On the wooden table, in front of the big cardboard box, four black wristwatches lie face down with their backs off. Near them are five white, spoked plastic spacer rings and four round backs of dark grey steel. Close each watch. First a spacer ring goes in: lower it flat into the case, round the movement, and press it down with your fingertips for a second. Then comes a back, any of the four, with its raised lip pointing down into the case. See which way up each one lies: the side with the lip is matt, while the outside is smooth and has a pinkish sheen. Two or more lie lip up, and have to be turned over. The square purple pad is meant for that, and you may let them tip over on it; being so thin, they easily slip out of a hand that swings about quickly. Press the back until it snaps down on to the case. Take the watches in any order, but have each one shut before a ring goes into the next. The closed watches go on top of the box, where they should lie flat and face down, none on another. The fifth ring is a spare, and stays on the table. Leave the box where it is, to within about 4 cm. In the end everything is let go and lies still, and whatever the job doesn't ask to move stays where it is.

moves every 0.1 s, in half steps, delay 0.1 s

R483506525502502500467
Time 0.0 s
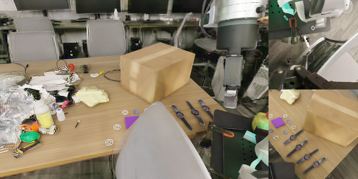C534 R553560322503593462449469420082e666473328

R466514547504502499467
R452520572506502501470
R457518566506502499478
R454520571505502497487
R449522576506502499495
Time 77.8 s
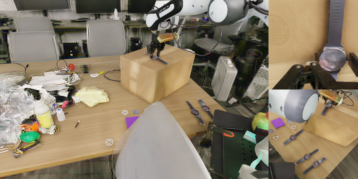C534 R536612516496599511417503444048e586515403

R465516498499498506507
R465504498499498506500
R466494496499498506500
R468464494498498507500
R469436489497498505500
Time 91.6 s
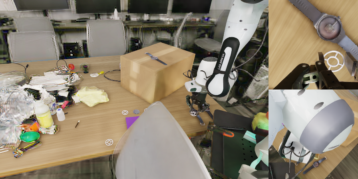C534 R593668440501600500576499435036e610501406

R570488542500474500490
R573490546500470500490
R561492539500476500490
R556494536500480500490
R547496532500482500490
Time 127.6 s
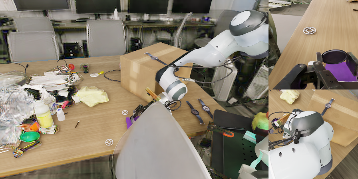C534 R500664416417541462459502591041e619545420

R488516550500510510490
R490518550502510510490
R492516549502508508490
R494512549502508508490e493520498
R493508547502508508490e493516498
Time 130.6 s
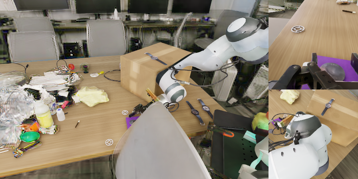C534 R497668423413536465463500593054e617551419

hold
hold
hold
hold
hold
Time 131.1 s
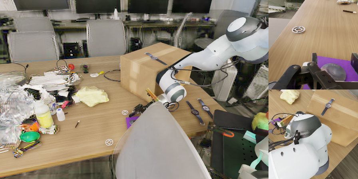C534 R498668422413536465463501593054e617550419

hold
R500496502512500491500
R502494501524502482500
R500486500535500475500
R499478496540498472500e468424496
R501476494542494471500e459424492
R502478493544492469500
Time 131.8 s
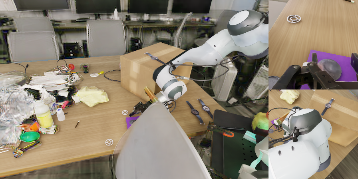C534 R498668424419552475465491593054e615544419

R503480495541490467500
R503482497539488468500
R502484500537486466500
R500486502537486466500
R500488502535484465500
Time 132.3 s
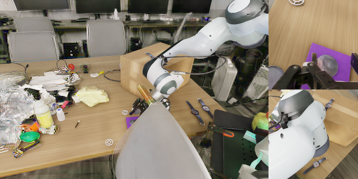C534 R499666423433573486458479588054e606534417

R500490502532484463500
R501490504529484460500
R499486504527484458500
R494482501522480457500
R490482494519478458500
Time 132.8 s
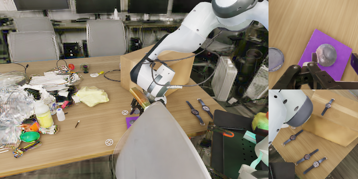C534 R502666425457590499443474578054e581519400

R497494486512474456500
R509512479507472453500
R523530478500472451500
R529542483498470449500
R524556488494474458500
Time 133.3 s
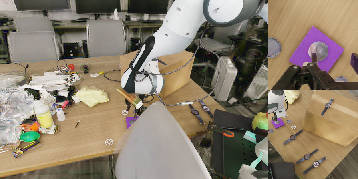C534 R499660426478597505430481569054e560510372

R518568491494480468500
R515578492494484477500
R514580490495484481500
R512576489496484483500
R509570485494486485500
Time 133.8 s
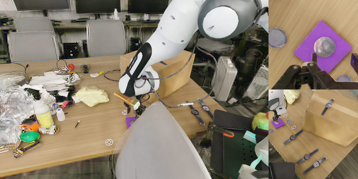C534 R501663426493600503423493564054e555514366

R508566484495486487500
R508564484495488489500
R510558483495488489500
R510554481495488489500
R510550481496488491500
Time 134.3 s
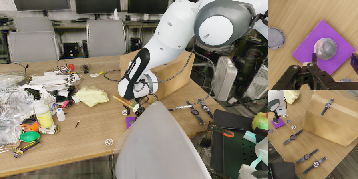C534 R501667427495600503423494563054e554517366

R510546481496488491500
R510546481496488491500
R510544481496488491500
R508542484496490491500
R505530488497494495500
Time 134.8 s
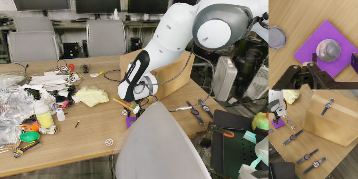C534 R502670425498600502421497561054e553520366

R500516492
R497504497
R497496497
R500496498
R501496498
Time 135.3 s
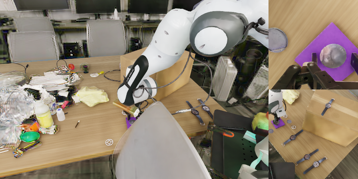C534 R502673424500600501419499559054e552523366

R502496500
R502496500
R502496500
R502496500
R502496500
R502496500
R500496498
R500494498
R500496498
R500494498500498500460
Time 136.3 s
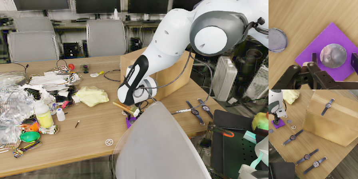C534 R502674424499600501420499560054e552523366

R501496498500500500460
R504496499500500500460
R504498499500500500460
R506498499500500500460
R504498499500500500460
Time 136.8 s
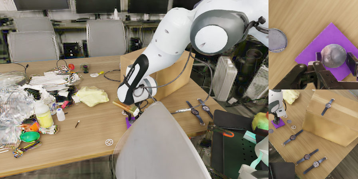C534 R502673424499600501420499559041e553522366

R502484500500500500460
R500470500
R516452504500498500490
R531438509
R560448516500492498490
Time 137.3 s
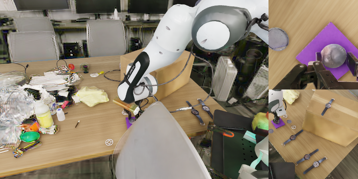C534 R502670425499600501420498560041e554519367

R584464523500488498490
R600480529500484498490
R578490526500488500490
R575494527502486501490
R572496525505486503490
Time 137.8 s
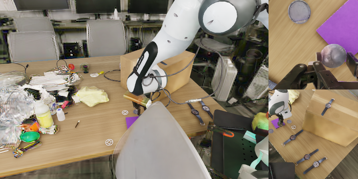C534 R515665428501600499417501556041e558512369

R579498528505484503490
R566496525505486503490
R569494528505486503490
R572494532505486503490
R580494534505484503490
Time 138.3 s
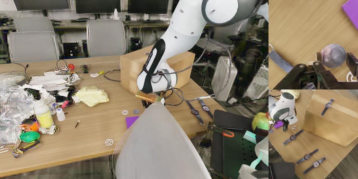C534 R530665432501600498412502548041e563508375

R567494531505488503490
R570494532505488503490
R572494534505486503490
R581496538505484503490
R568496533505488503490
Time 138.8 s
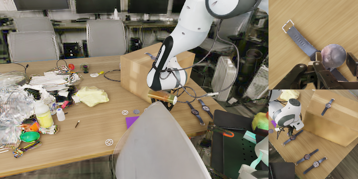C534 R544666436500600498409501541041e569506382

R573496536504488501490
R575496537504486501490
R584496539506484501490
R570496534506488501490
R575496535506488501490
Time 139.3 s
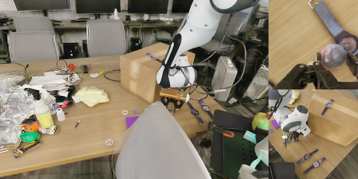C534 R559666441500600497406501534041e575504388

R577496537506486501490
R584496539506484501490
R570496534504488501490
R575498537504488501490
R577498539506486501490
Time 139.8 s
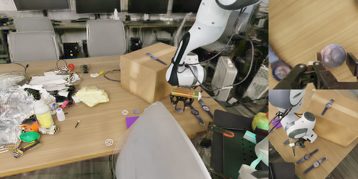C534 R573666445500600497404501527041e583503394

R586498541506486501490
R573498536506488501490
R575498537506488501490
R579498538506486501490
R588498540506486501490
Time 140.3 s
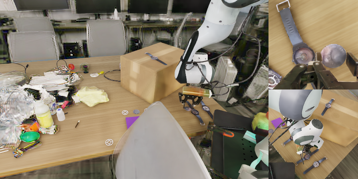C534 R587666450500600497402500520041e591503400

R575498535506488499490
R579498536506488499490
R579500538506486499490
R584500541506486499490
R575500537506488499490
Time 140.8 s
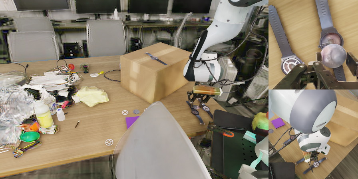C534 R601666454500600497401500512041e600503404

R569502539506490501490
R559502537506490501490
R550502537506492501490
R544502537506492499490
R537504534506494499490
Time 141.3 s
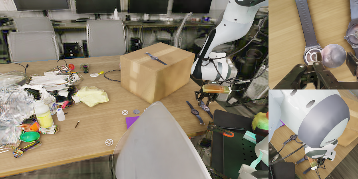C534 R612666457499600497400500507041e607503406

R532504529506494499490
R529506528504496499490
R529506526504496499490
R529508526
R529508526504496499490
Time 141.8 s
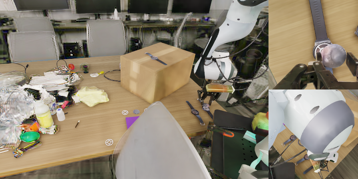C534 R617666459499600498400499504041e610503407

R525508525
R518508522
R514510521
R509510520
R509510520
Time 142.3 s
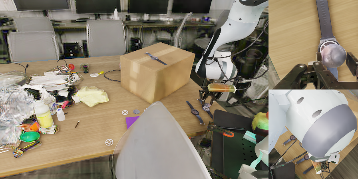C534 R619666460499600498400499503041e612503407

R511510520
R511510518
R511512512
R508510506
R507508502
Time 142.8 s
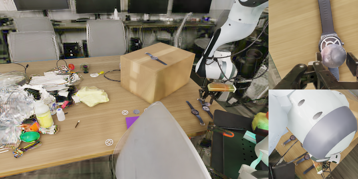C534 R620666462499600499400499502041e612504408

R504504501
hold
hold
R500496500
hold
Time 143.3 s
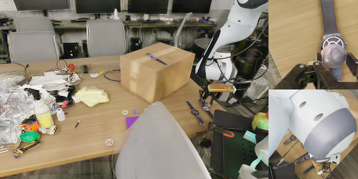C534 R621667462500600499400500502041e612505409

R498496499
R498496499
R498496499
R498496499
R498496499
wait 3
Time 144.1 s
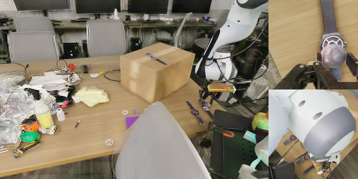C534 R621667463500600500400500502041e612505409

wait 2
R495508489
R491516482
R489518482
R490522486
R492524494
R495524497
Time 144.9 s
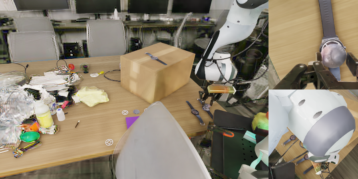C534 R620668460500600499400500503041e611505409

R496524499
R496522501
R494522501
R495520503
R495520503
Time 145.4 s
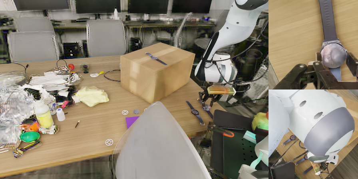C534 R620669460501600499400501502041e611506409

R495518505
R493518506
R493522506
R493524506
R495530505
R498532507
R498530507
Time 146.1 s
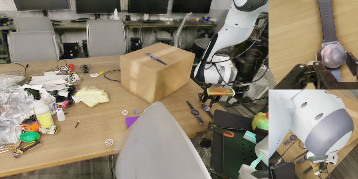C534 R620671459501600500400501502041e611507410

R498526507
R499522504
R497518505
R499518504
R499518504
R499518504
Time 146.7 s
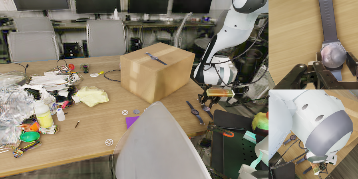C534 R620673459501600500400501502041e611509410

R499518504
R499516504
R499516504
R499516504
R499516504
R499516504
R499516504
R499506504500500500519
R497494505500500500519
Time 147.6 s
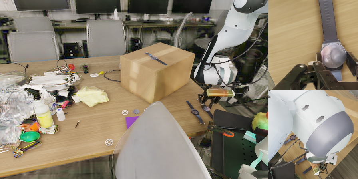C534 R620673460500600500400501502041e611509410

R499494504500500500519
R499494504500500500513
R499494502513496501505
R498494500523492501500
R498496492533488502500
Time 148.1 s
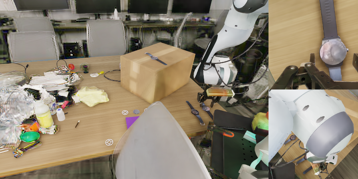C534 R620672461501600504400501501060e612509411

R502498483535488502500
R504504483527490502500
R504510484519492502500
R498514490515492502500
R493512496509494504500
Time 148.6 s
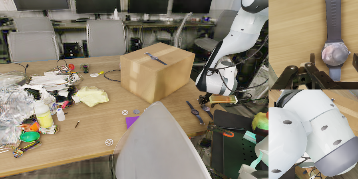C534 R621673460501597522400502496060e621512413

R493508496505496503500
R493504498
R492500500
R492498500
R492498500
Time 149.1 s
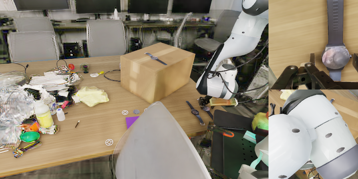C534 R621674460500597525400502495060e623514414

R494500499
hold
hold
hold
hold
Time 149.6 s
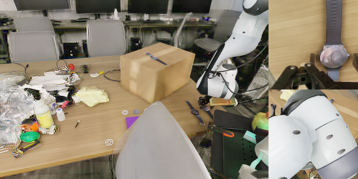C534 R620674460499597526400501493060e624514414

hold
hold
hold
hold
hold
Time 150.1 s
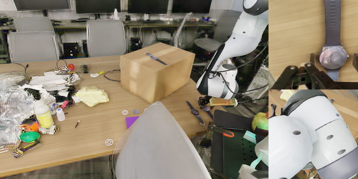C534 R620674459499597525400500494060e624514414

R500498500500498500460
R500498500500498500460
R502498500500500500460
R502498500500500500460
R502498500500500500460
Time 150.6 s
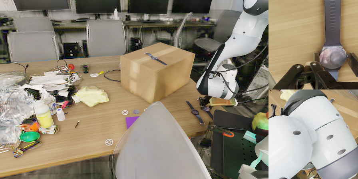C534 R619674459499597526400500494048e624514414

R502498500500500500460
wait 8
R500486500
R500474500
R499450502
R497428503
R489396507498496500490
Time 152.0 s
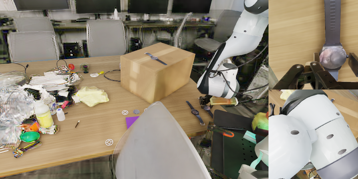C534 R620671460499596527400501494048e624511413

R482374509496494501490
R470354513494490501490
R465340517494488499490
R465334517495486497490
R463334517495486497490
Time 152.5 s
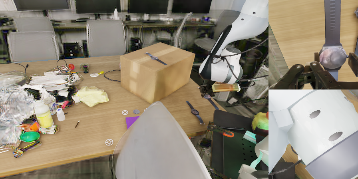C534 R617653465497596527401500490048e622496404

R457338519496486499490
R452342522496486501490
R440352533497486503490
R432360543497486503490
R420378561497486503490
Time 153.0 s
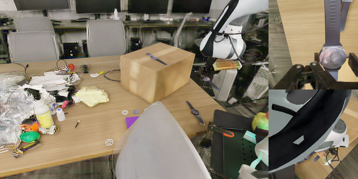C534 R609623472495596526402501479048e613477384

R414390577496488501490
R415418583498490500490
R420438584498490499490
R425456580498492499490
R445476563498494499490
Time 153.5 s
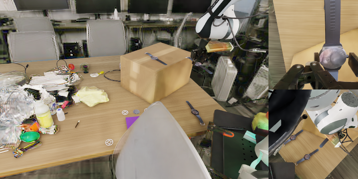C534 R595605483492596525404500471048e612473377

R443486568498494499490
R435494572498494499490
R423492581498492499490
R432496568498492499490
R429500571498492499490
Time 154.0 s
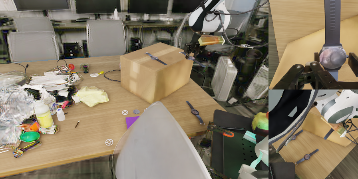C534 R587601493491596525406500467048e609476381

R426502574498492499490
R417502580498492499490
R430504567498494499490
R427506570498494499490
R423508572498492499490
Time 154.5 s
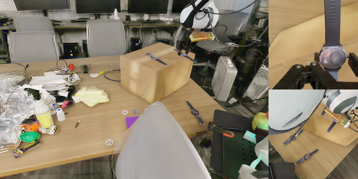C534 R577600503490596525407500463048e605482387

R415506581498490499490
R428506565498492499490
R427508570498492499490
R425508572498492499490
R414508579498490499490
